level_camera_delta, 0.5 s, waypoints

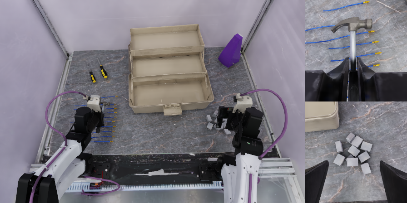R 322 788 374, 3 54 84, 100 0 -4, 89. L -280 874 435, 12 51 85, 99 0 -14, 11. Camera 943, -2 86 50, 100 2 0

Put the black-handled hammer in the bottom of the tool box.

R502508499496497499500 L533466507513518510489
